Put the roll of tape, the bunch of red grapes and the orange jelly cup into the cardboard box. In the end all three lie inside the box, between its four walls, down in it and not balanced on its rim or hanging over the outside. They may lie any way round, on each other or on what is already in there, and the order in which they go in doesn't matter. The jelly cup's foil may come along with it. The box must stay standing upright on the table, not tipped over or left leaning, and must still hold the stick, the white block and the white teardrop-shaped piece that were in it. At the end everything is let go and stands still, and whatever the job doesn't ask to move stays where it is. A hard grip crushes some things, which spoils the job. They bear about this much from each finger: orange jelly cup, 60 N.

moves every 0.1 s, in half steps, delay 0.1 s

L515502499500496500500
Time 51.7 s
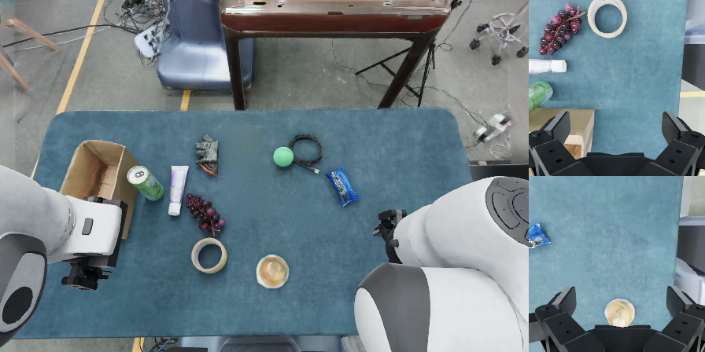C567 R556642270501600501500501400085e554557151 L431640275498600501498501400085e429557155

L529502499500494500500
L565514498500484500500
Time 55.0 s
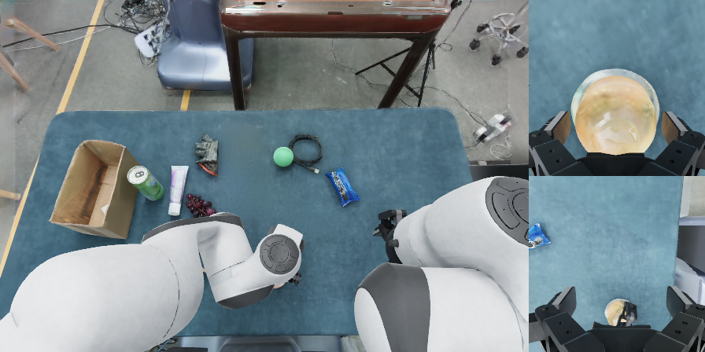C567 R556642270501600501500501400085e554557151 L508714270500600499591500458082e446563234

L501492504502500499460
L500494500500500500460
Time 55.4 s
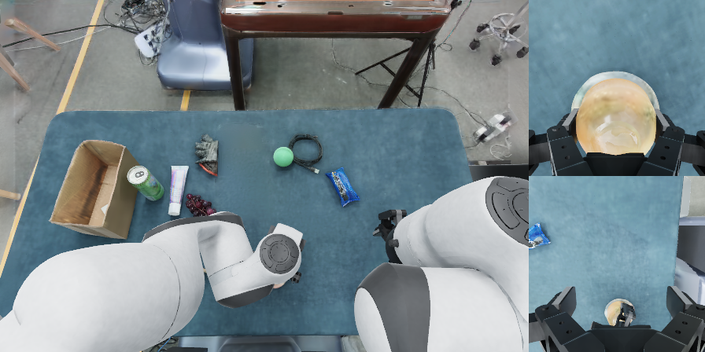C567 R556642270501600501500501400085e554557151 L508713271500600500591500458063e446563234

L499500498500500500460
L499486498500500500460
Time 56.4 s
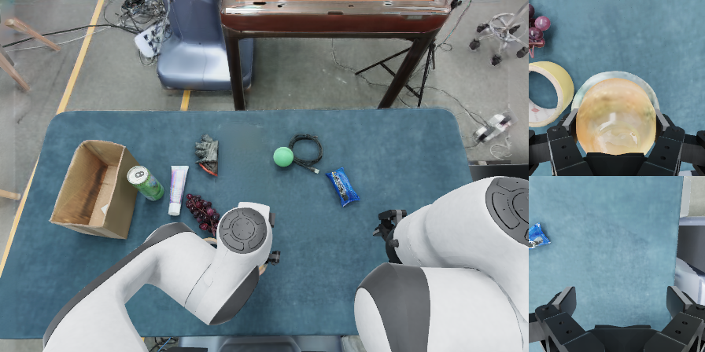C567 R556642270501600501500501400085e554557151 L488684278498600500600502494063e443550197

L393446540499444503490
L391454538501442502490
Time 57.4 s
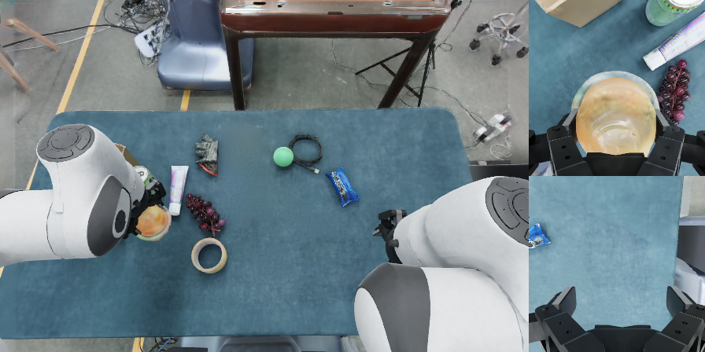C567 R556642270501600501500501400085e554557151 L428667298497600494547507588063e439550196

L382484545498450501490
L381488548498456501490
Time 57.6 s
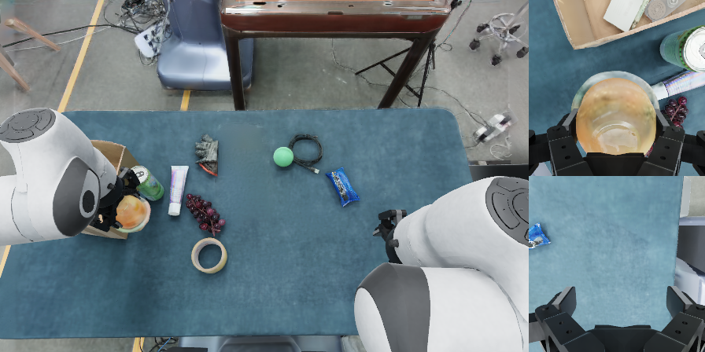C567 R556642270501600501500501400085e554557151 L415665302498600492529508595063e434550201

L380494546496460501490
L389498545496474501490
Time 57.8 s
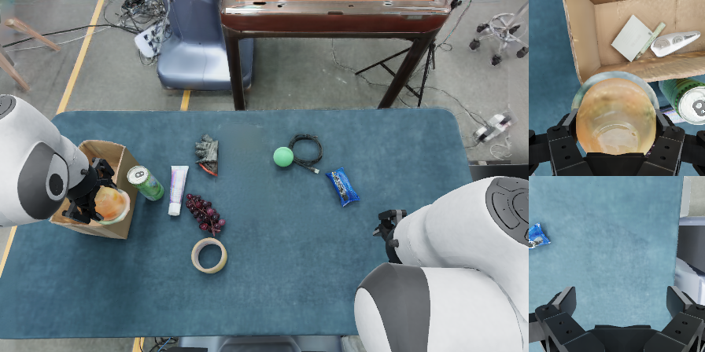C567 R556642270501600501500501400085e554557151 L406665306499600492517508598063e430550206

L400500542499488503490
L434500528
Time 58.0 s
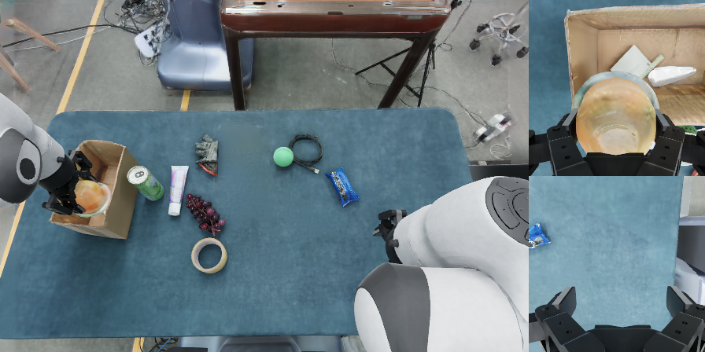C567 R556642270501600501500501400085e554557151 L394666310500600491510509599063e424551211

L459498516
L488496508
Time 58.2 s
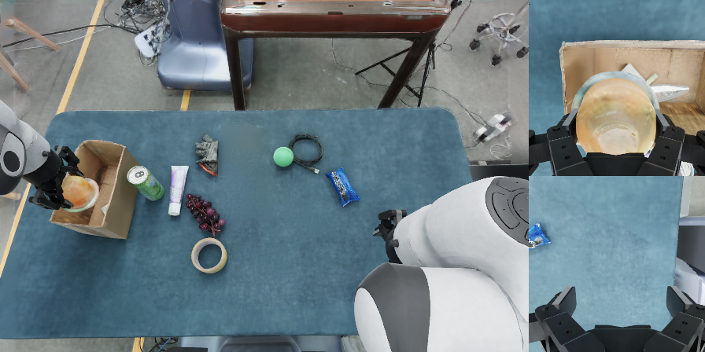C567 R556642270501600501500501400085e554557151 L387666313499600491508509599063e420553214

L495494504
hold
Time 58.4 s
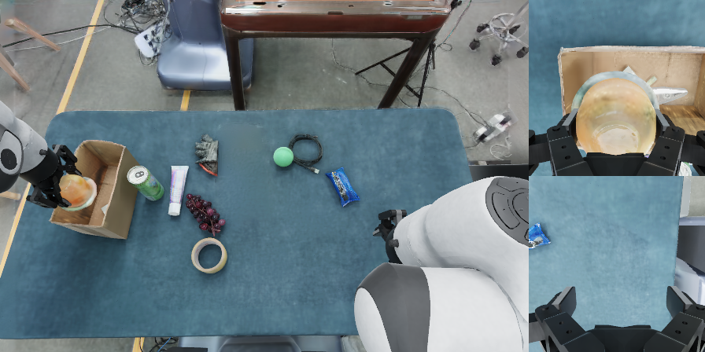C567 R556642270501600501500501400085e554557151 L387666313499600491508509599063e419553215

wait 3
L499512503
L501526502
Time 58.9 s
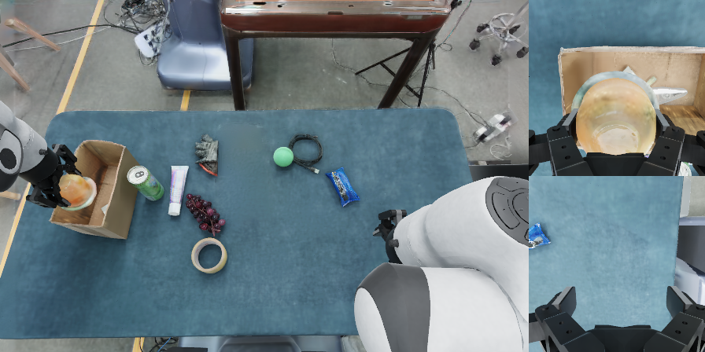C567 R556642270501600501500501400085e554557151 L386666313499600490509510599063e419553215

L501564502496500499490
L499588503492500501490
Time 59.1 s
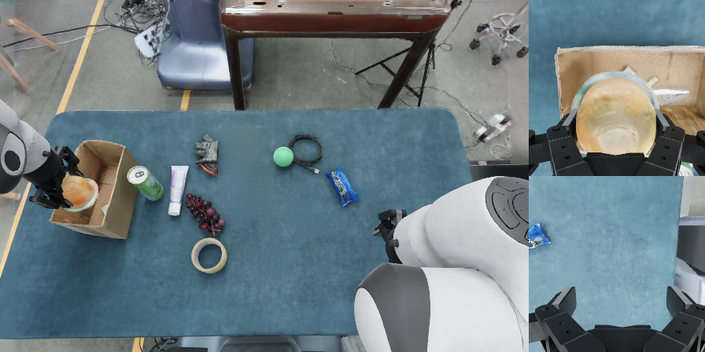C567 R556642270501600501500501400085e554557151 L387671313499599489509511599063e417554218

L497606503490500501490
L497608505492500503490
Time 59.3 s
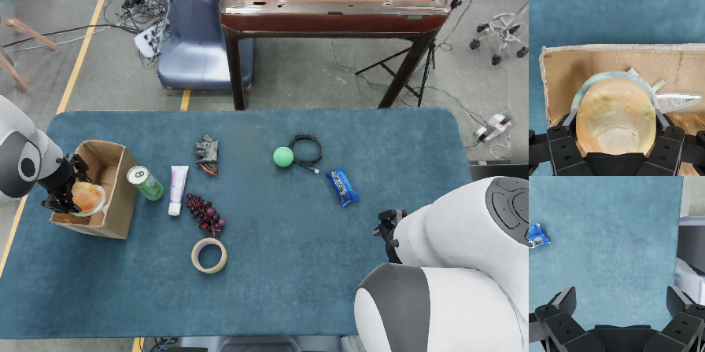C567 R556642270501600501500501400085e554557151 L387683313499599485509515598063e412557224

L497596503
L499586504498498501490
